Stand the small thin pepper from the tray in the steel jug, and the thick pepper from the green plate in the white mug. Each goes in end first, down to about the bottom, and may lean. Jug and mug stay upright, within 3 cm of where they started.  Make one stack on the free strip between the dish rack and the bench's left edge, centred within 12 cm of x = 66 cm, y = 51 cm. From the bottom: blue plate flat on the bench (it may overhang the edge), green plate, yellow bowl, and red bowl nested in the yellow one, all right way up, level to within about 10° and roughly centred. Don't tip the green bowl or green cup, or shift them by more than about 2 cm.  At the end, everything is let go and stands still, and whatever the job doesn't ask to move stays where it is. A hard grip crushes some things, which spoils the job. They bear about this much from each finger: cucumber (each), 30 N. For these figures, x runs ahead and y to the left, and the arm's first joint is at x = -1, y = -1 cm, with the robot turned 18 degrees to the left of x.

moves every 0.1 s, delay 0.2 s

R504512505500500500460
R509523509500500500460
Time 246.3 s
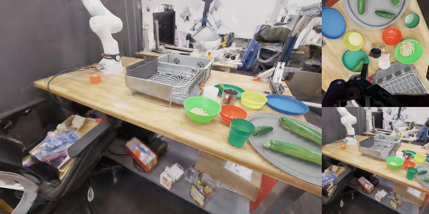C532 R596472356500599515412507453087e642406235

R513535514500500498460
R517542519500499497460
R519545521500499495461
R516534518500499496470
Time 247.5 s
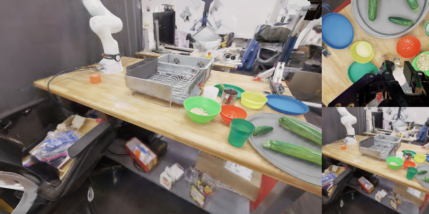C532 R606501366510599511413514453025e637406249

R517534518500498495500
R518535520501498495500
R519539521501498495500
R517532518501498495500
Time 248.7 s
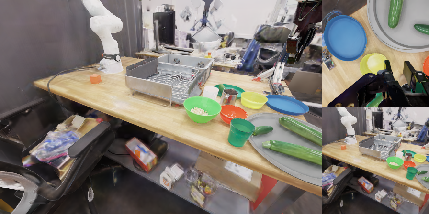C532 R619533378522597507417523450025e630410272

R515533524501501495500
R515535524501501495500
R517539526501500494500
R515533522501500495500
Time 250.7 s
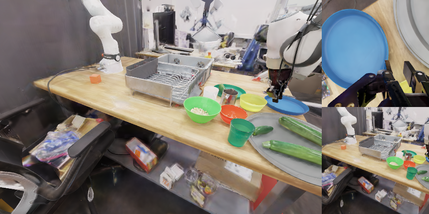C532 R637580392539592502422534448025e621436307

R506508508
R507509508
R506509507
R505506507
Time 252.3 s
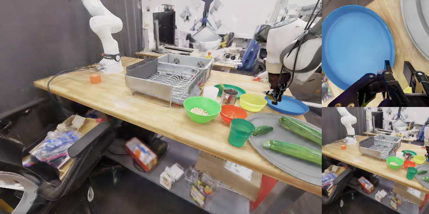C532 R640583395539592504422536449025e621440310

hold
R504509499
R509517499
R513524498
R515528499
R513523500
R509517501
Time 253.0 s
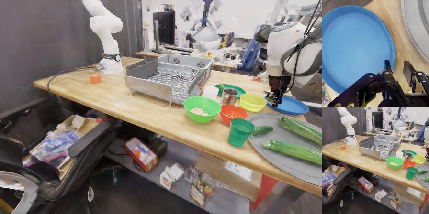C532 R642589393539592504422535449025e622442312

R505509502
R502503502
R502499502
R502498502
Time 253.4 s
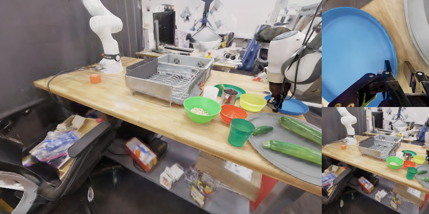C532 R644593393538592504421535449025e622445314

R502498501
R502498501
R502499500501500499474
R501499500501500499474
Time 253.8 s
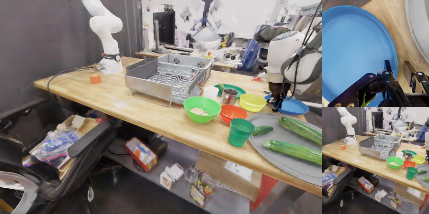C532 R644593394539592504422535449025e622446314

R500499499500499499478
R499500498500499500487
R499500498
hold
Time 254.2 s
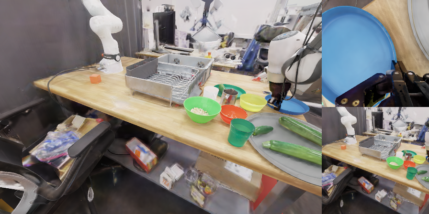C532 R645593394539592505422536449003e622446314

hold
hold
hold
hold
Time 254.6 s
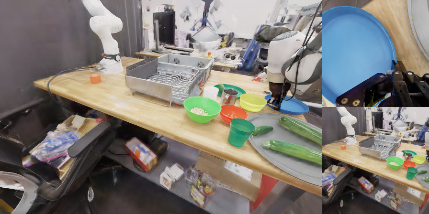C532 R644593394539592505422536449002e622445314

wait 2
R500491495
R499483492
R498469486
R496455483
R494450482
R494451481
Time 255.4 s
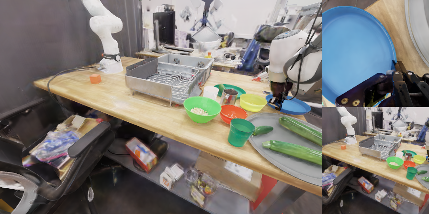C532 R644590392539592505422536449002e622442311

R496463483
R500475487498500498497
R502485491497500498497
R503490494497501498497
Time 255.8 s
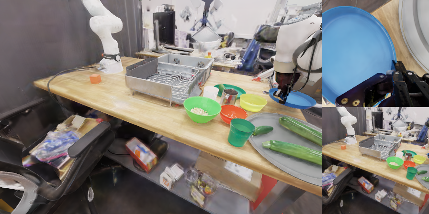C532 R642580389537593507421535449002e623434306

R503492496498501498497
R503491497498500498497
R501491499
R501493500
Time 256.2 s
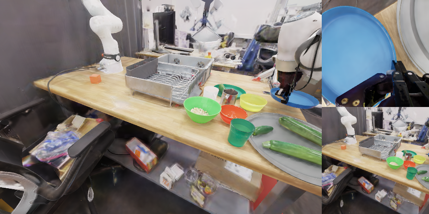C532 R642579387538592506421535449002e623433305

R500495500
hold
hold
R500502500
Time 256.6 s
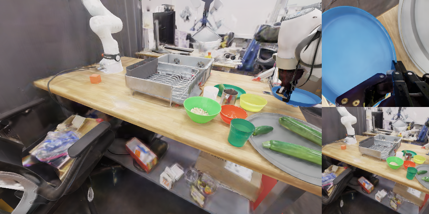C532 R643577387539592505422536449002e623432304

R499502500
R499502500
R499502500
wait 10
R489496499
R478491497
R466484494
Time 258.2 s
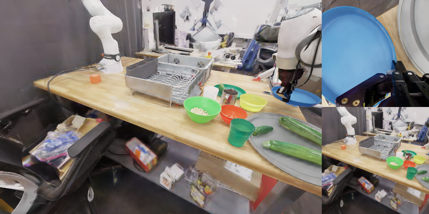C532 R642577387539592505422536448002e622432303

R458478492
R454473489
R466476490500503499497
R466477489500500500497
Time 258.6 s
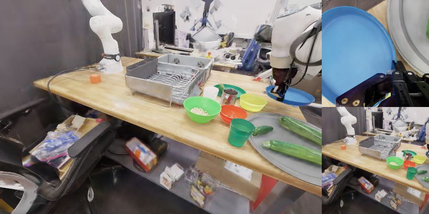C532 R631574386539592506424536446002e620430301

R466479489500497500497
R461478487500494501497
R468481487500495500497
R467481486500493500497
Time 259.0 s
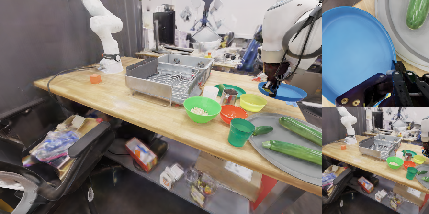C532 R620569385538592508426536443002e617428298

R466480486500491500497
R462480486500488499497
R470482488499490499497
R468483488499490499497
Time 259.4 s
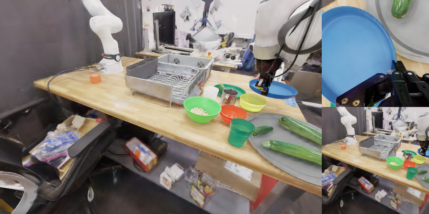C532 R609566383537592512431536437002e615425294

R466483489499489499497
R462483489499487499497
R470485490500489499497
R468485490500489499497
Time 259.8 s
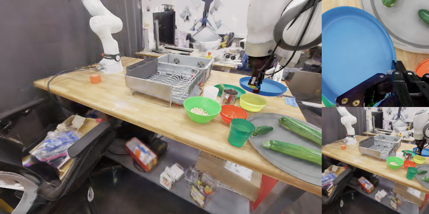C532 R597563381535592516439535429002e614424291

R466486491500488499497
R461486491499487499497
R468488493499490499497
R466488494500489499497
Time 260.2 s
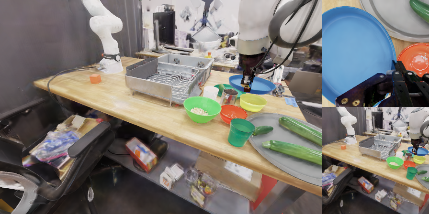C532 R586560378532593520448535422002e612423289

R463489495500488499497
R458489495500487499497
R466491497500490499497
R464492497500489498497
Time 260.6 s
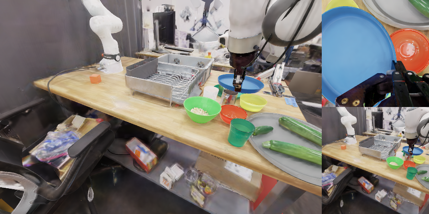C532 R574559376529593523457535416002e609423287

R462494498500488498497
R457496498500487498497
R465498499500490498497
R463501500500490498497
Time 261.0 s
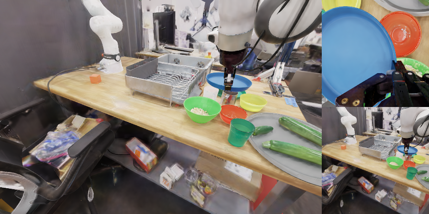C532 R563556374526593527467535412002e607423286

R460502500500488499497
R454502500500487499497
R462502501500490499497
R460503501500491499497
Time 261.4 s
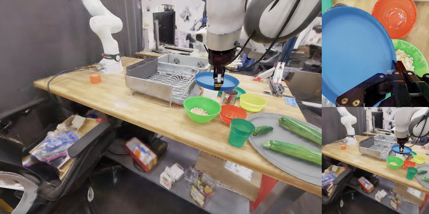C532 R551556372523593530478535409002e604424286

R458504501500492498497
R453505500500492498497
R461505500500494498497
R459506500500496498497
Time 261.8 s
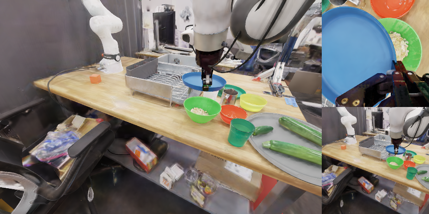C532 R540556371520593532486535407002e600427287

R458507500
R453507500
R460507500
R458509498
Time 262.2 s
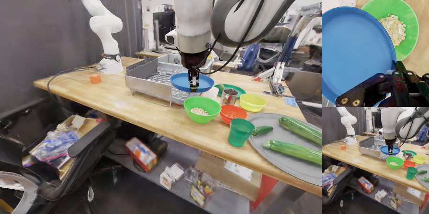C532 R528557369519592533490535407002e595431288

R456511497
R451512495499503500497
R459512495499504500497
R457515494499504500497
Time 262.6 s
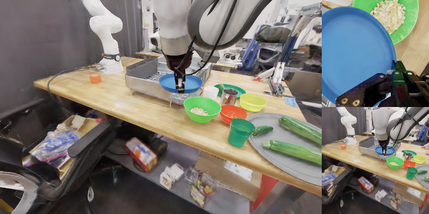C532 R517558368519592534493536407002e590437289

R456517493499504501497
R451519492499504501497
R460517493499504501497
R460522491499504500497
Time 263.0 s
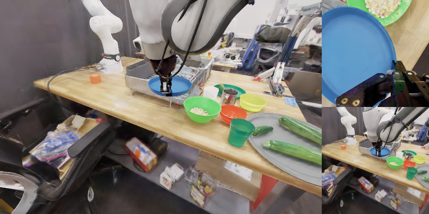C532 R506561366519592534492536407002e584444289

R461527490499504500497
R458532488499504500497
R465529489498503501497
R471538488498503501497
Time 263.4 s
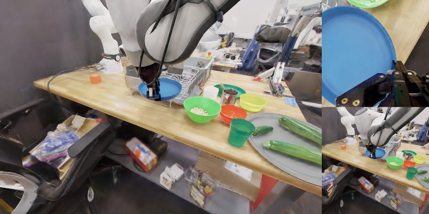C532 R496565364520592535492537407002e578452289

R478545488498503501497
R482547490499503500497
R485540492499503501497
R487535494500503501497
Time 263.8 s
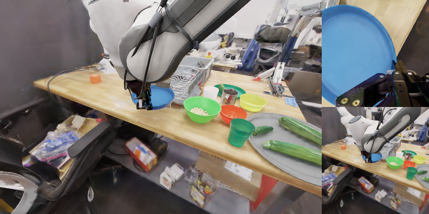C532 R490575361520592533492535407002e573462289

R490529497500503501497
R492525499501503502497
R493522499501503502497
R493519499501502502497
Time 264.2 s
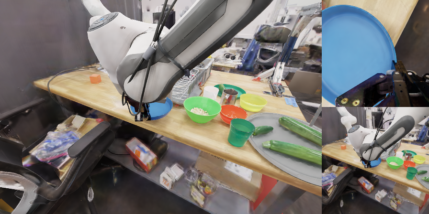C532 R489584360521592532492534406002e571469290

R492515500
R492513500
R492513500502502502497
R492514500
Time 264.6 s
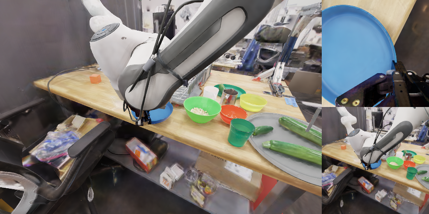C532 R489588359521592532491534406002e570472290

R492516500
R493515500
R493512500
R492509500
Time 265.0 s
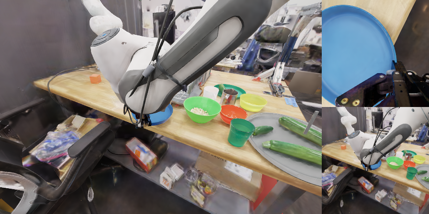C532 R490590359522592532491534407002e570474290

R492506500
R492505500
R493505499
R496504498
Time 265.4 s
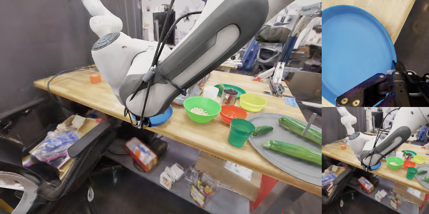C532 R489591360521592533490535407002e570475290

R498503499
hold
hold
hold
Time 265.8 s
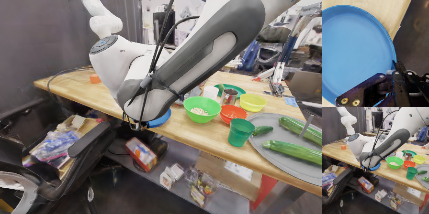C532 R487593359520592533489536407002e569476289

hold
hold
hold
R501500499499499500523
R501500499499499500523
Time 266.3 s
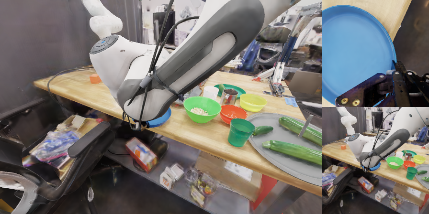C532 R487592360520592533489536407002e569477289

R501500499499499500521
R501500499499499500512
hold
hold
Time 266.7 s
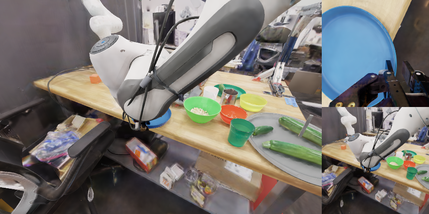C532 R487592360520592533489536407025e569477289

hold
hold
hold
hold
hold
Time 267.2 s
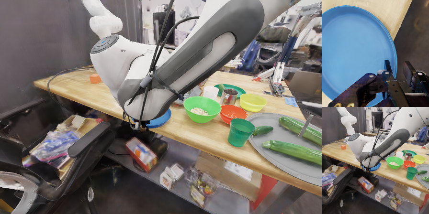C532 R487593360520592533489536407025e569477289

hold
R498487495
R496475492500501500500
R505456494502508503527
R516440497504516505527
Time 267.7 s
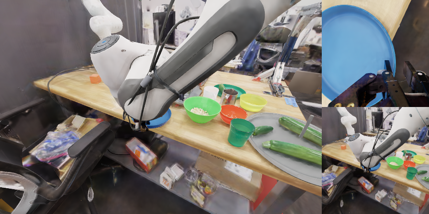C532 R486592359519593533489535407025e569474289

R530443506505520506524
R541452513505520506515
R548464517505520506506
R541479513503516505500
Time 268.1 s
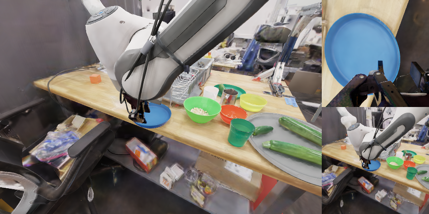C532 R489576361518593533475537410053e572463289

R540485513503515505500
R539486515504516505500
R540484519505517506500
R532485515504514505500
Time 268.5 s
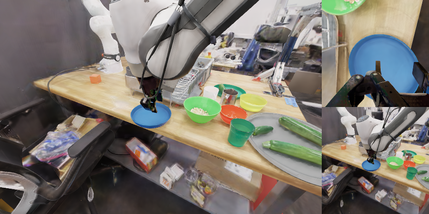C532 R500571367518593533461537416053e578453290

R533485517504515505500
R534485518504516506500
R538486522505517507500
R531488517504514506500
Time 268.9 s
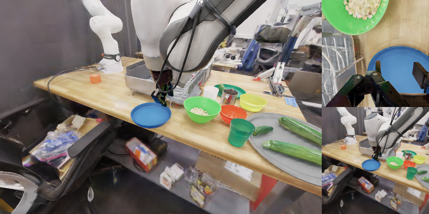C532 R510568373518592534449538423053e582447291

R532488519504515506500
R532488520504516506500
R535487524505517506500
R528489519504514505500
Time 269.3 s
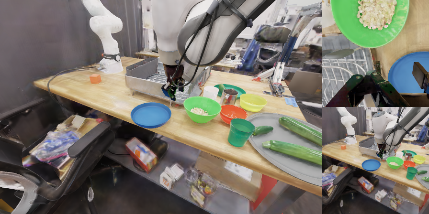C532 R520566379517592534437537431053e586443292

R529489521504514506500
R530489522504515506500
R533489526504517507500
R527490521504514505500
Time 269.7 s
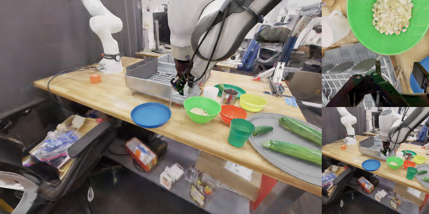C532 R530564386517592535427536441053e589441293

R528491522504514506500
R528491523504515506500
R532491527505517507500
R525491522504514505500
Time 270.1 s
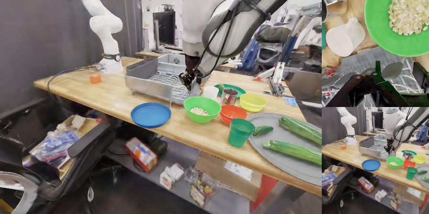C532 R539562394516592536419533452053e593439295

R527492523504514506500
R528493524504515506500
R532493527505516507500
R525494522504513505500
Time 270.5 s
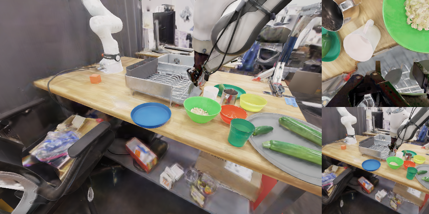C532 R549561401516592537411530464053e595439296

R527495522504514505500
R528495523504515506500
R532496526505516507500
R525497522504513505500
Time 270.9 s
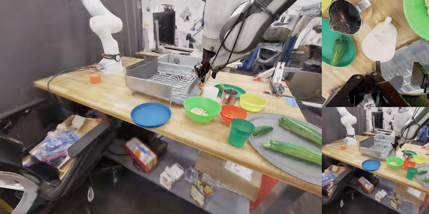C532 R558560408516591537406526477053e598439298

R527499523504514505500
R528501524504515506500
R531503527505516507500
R525504523504513505500
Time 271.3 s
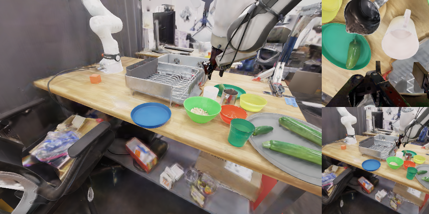C532 R568560414516591538403521490053e601439301

R526510525504513505500
R525514526504513505500
R527517530505514505500
R520515528504511504500
